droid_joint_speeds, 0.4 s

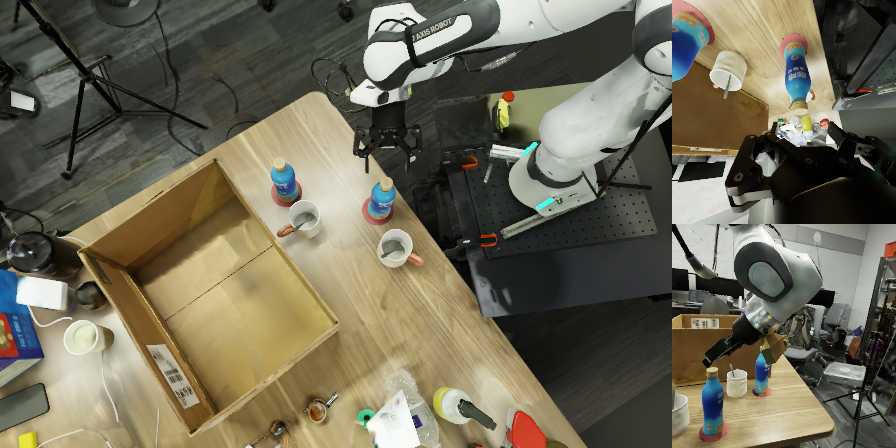R joints -77 -5 53 -146 50 115 -142, 399 -18 249, 6 69 -72, -99 12 2, 84. Camera 570 360 1233, -4 -27 -96, -99 14 0

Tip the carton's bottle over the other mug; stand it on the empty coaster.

done
